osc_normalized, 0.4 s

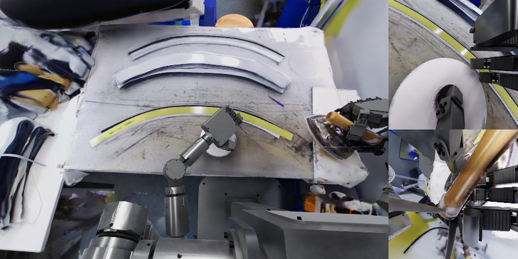R 343 -277 134, -48 4 -88, -77 46 44, 27, tips -59 -69 133, -62 -100 124, -37 -113 120, -6 -89 61. L 374 171 49, 9 13 -99, 94 -33 4, 41, tips -57 82 129, -68 143 127, -31 134 120, -11 105 33. Camera 124 260 747, 33 3 -94, 4 -100 -2

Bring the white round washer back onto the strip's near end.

[-0.035, -0.116, -0.086, 0.003, 0.000, 0.015, 1.00, 0.000, 0.000, 0.000, 0.000, 0.000, 0.000, 0.000, 0.000, 0.000, 0.000, 0.000, 0.000, -0.099, -0.474, -0.073, -0.001, 0.019, -0.193, 0.41, 0.000, 0.000, 0.000, 0.000, 0.000, 0.000, 0.000, 0.000, 0.000, 0.000, 0.000, 0.000]
